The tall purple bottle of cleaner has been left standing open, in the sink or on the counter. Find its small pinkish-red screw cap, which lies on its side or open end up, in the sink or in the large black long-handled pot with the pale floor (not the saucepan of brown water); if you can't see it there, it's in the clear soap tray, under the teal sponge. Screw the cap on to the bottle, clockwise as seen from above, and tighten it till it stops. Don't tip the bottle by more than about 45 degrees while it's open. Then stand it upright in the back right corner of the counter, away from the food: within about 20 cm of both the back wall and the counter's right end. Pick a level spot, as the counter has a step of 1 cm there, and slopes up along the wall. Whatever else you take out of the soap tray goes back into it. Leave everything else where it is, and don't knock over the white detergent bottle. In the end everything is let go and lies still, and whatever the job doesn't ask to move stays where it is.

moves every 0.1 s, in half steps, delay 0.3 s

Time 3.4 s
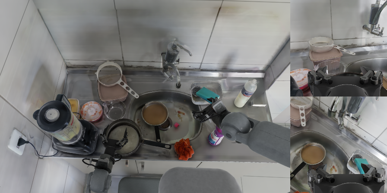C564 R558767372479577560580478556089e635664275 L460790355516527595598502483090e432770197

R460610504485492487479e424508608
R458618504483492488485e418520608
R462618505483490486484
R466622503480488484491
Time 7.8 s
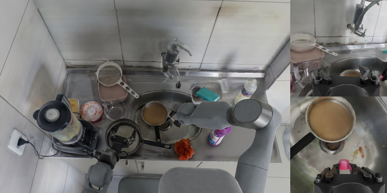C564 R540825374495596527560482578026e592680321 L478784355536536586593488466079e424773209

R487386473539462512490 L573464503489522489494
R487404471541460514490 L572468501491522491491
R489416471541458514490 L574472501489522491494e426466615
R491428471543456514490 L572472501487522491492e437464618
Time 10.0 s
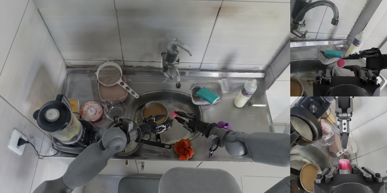C564 R529770362427539556504420560026e630668287 L522765355577539551564456437051e398763266

R504500502e551570447
R504500504e547572447
R506500503e545574446
R508500503e541576444
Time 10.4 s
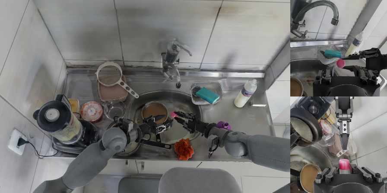C564 R528770361427538556504420560026e639678280 L522765355577539551564456437051e398763266

R511500505e537580442
R511500505e533580443
R514502505e527580443
R516504504e523582444
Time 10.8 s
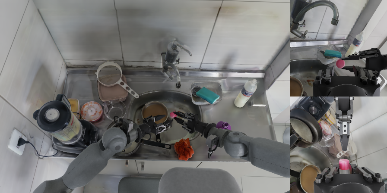C564 R527770361426538556504420560026e644688274 L522765355577539551564456437051e398763266

R518504504e519582442
R516504504e515590440
R516504504e512602435
R516504504e509616429
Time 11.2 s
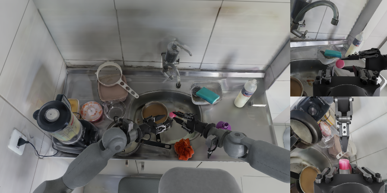C564 R527770361426537556505420560026e648699268 L522765355577539551564456437051e398763266

R521504506e505630421
R527506508499504494490e500644412
R533506509499504494490e495660402
R537508511499506492490e488674393
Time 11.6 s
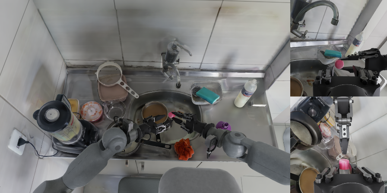C564 R525769361425537555505420560026e649706265 L522765355577539551564456437051e398763266

R543510510499506492490e479690385
R547510512499508492490e471706378
R551512513499508490490e460720371
R553512513499508490490e449736366
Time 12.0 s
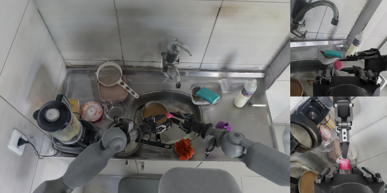C564 R523769360424536554505420560026e649711264 L522765355577539551564456437051e398763266

R553512513501508490490e443738365
R555512513501508490490e444726369
R557512513499508490490e444714373
R559512511499510490490e446702376
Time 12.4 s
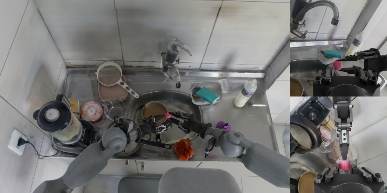C564 R522769360423536554505420560026e649717262 L522766355577539551564456437051e398763266

R559512511499510492490e447690380
R563512510499510492490e449678384 L504498498
R565512508499510492490e451662386 L506498497
R569512506499512492490e456646390 L508498495
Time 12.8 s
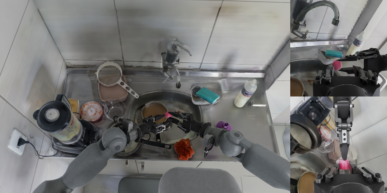C564 R521769361423536553504420560026e648723260 L522766355576539551565456437051e398763266

R571512503497512492490e460628393 L509498493
R573514503497512494490e465610399 L509500491
R572514501497512494490e471590406 L509500491
R572514501497512492490e476572414 L509500491
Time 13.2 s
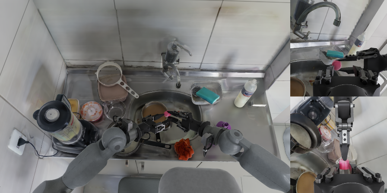C564 R520769362423536553503419559026e646732258 L521766356576540552565457438052e398763266

R570514502497512492490e483552425 L509500491
R569516504497512492490 L507502493
R563516504499510490490 L504502496
R557518507499508488490e496510462
